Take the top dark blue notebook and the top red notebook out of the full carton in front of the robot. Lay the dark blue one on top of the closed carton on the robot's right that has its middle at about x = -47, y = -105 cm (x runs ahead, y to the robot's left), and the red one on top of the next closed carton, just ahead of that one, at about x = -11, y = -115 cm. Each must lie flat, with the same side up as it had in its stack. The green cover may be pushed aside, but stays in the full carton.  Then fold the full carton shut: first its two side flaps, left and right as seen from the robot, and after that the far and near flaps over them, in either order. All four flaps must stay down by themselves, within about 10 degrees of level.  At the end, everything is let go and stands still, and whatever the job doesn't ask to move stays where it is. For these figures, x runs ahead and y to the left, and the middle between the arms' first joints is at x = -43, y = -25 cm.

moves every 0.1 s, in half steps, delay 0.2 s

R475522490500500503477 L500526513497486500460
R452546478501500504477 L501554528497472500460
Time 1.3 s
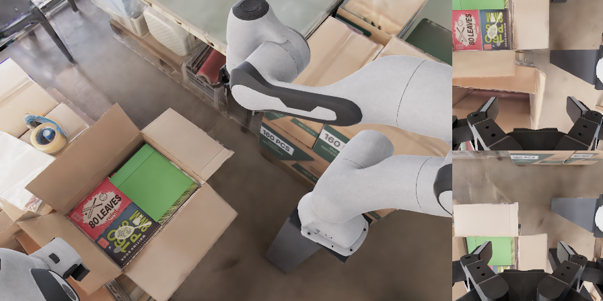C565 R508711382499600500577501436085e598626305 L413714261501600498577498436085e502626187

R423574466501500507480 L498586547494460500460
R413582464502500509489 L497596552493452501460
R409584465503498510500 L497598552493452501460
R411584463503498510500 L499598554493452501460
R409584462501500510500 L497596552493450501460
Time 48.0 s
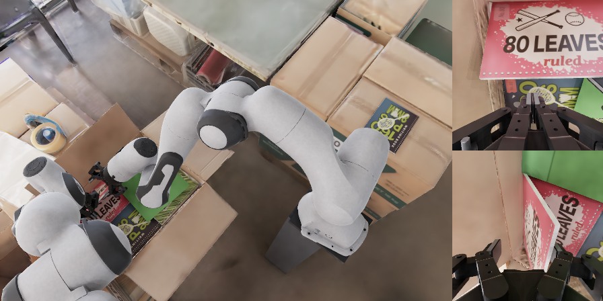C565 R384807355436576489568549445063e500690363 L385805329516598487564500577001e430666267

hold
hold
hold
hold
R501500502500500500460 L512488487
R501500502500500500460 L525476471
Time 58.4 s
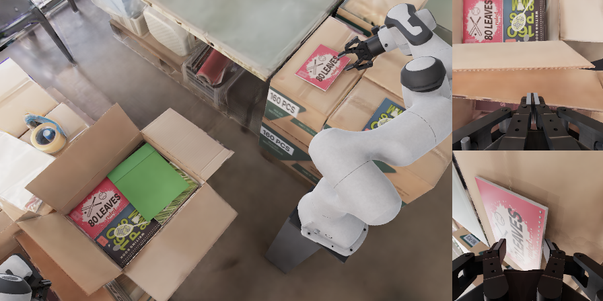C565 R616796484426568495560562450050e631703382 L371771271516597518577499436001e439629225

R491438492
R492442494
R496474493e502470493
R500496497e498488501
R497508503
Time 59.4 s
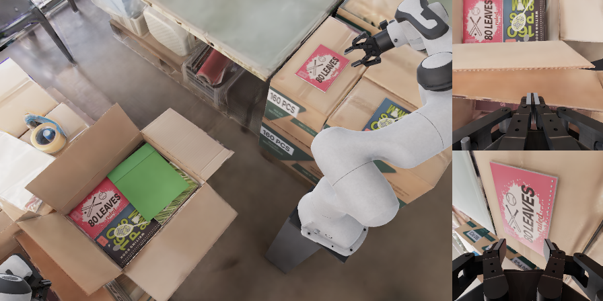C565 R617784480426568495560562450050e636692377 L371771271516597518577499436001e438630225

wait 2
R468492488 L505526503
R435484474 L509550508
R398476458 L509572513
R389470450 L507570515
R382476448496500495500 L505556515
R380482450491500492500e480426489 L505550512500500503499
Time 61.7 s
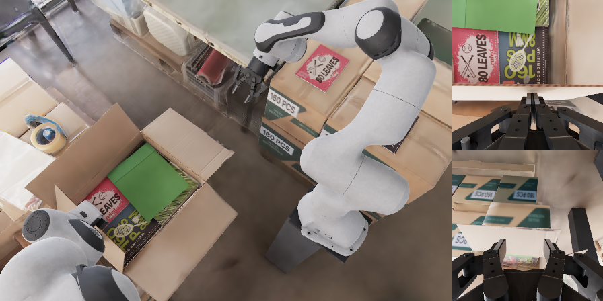C565 R508793439452573452577509436050e595670398 L401782306508599510577500436001e444634244

R411590482486498502500 L535558547494500505499
R416592485487500503500e427598526 L527564538
R416588485487500503500 L523566533
R424576479490498503500 L514564522
R433570471491498502500 L510560518
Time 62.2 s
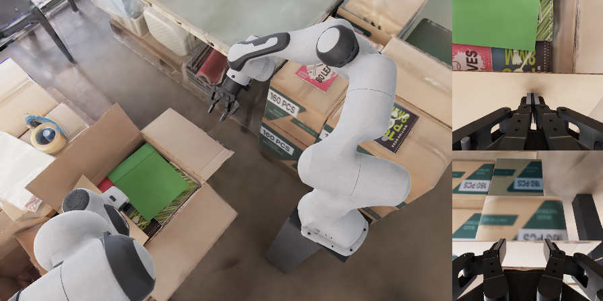C565 R484817433451565442577502436050e579695407 L412797318505600505577500437001e444643257

R450556464 L506546513
R459550461 L505536509
R465540462e462516496 L501526504
R469536466e461512494 L501524504
R481506484 L501514504
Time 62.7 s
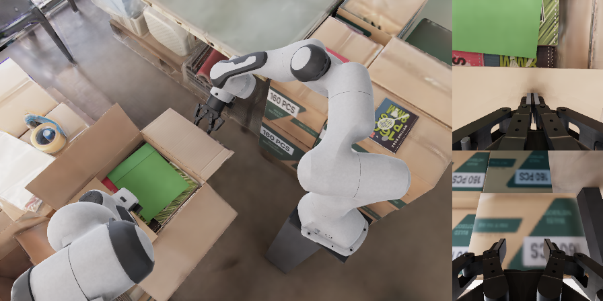C565 R469833423450561438578499437050e566711407 L414809320504600505577500437001e442652265

R494480500 L501500504
R509444511503502497500 L500468503
R512426508506502495500 L500444500
R503408500511500491500 L492424499500494500499
R498402494514500488500e496380493 L483422502500490500499
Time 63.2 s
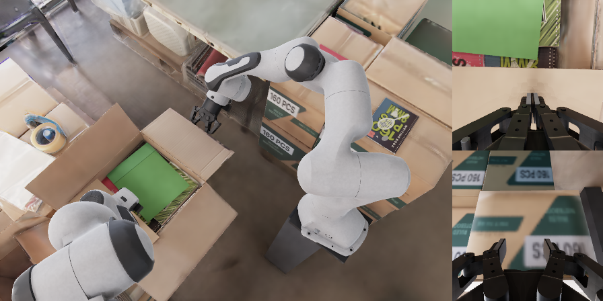C565 R467830421451563440578500437050e563705407 L414807321504600506577500437001e442652265

R490400485515500487500e487376482 L457428508500478500499
R485404476517502486500 L438430514500466500499
R479414466517502486500 L422436517502460499499
R476418460515500487500 L423442518502458499499
R470424452515500487500 L422446520503456500499
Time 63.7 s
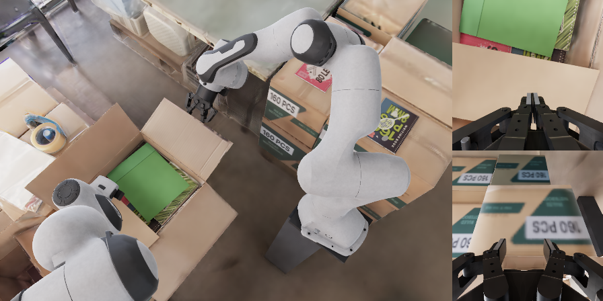C565 R464805420459576449578500437050e561677403 L403787323503600508589501454001e446641256

R463428448517502486500 L419446519503456500499
R457440437518502487500 L420444521502458499499
R454450434517500486500 L422444520502458499499
R451466431517500486500 L421450525502458499499
R450474432520500483500 L423460530500458500499
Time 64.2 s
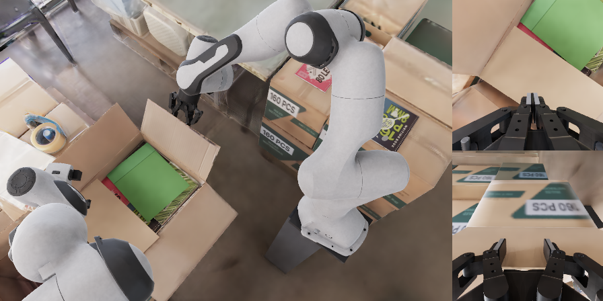C565 R454786406469587461578500437050e551655390 L382772328500599512600501495001e445640254

R446490428521502485500 L421472536500456500499
R445500426520502483500 L420476542500456500499
R447520429518502484500 L423486548500458500499
R448530436520500483500 L421494552498458501499
R449544441516500488500 L423504561498456501499
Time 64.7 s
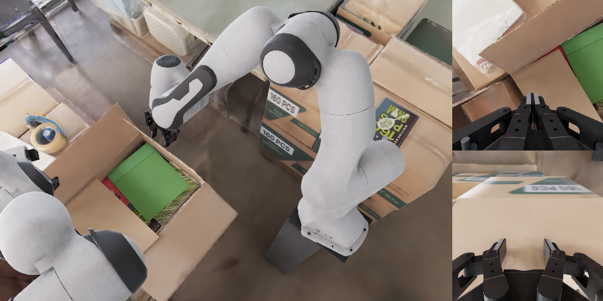C565 R439781387481595476578499437050e534647374 L361762337496599513593499536001e441646258

R451556442512500492500 L423510564498456501499
R460570453506502498500 L427510560498462501499
R465576459e440554483 L433508554497466500499
R470576468 L449504541499472498499
R477576473 L462504533498480501499
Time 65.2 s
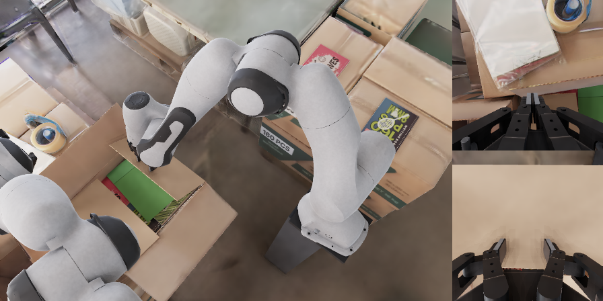C565 R427795370489598486577499437050e517655365 L342763351491599510572500569001e433665268

R485560486 L483502517498490501499
R493546495 L497500505
R496530498
R496526495
R497518497
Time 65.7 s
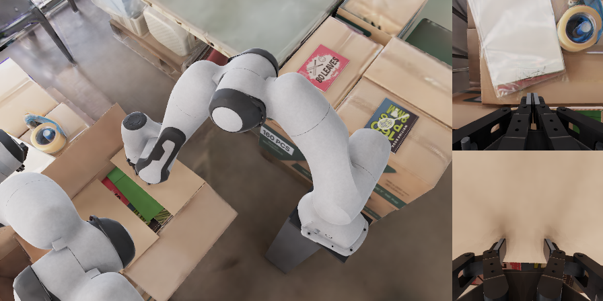C565 R422811365489598486577500437050e508667363 L336764356490599508563500577001e428678271

R500506500
hold
hold
hold
hold
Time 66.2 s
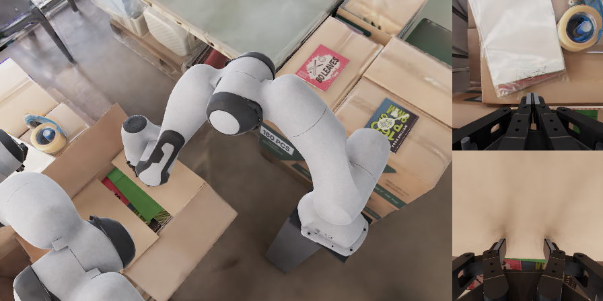C565 R422813365489598486577500437050e506669363 L336764356490599508563500577001e428677271

hold
hold
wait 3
R508470493
R514438488
R527426477507490496500
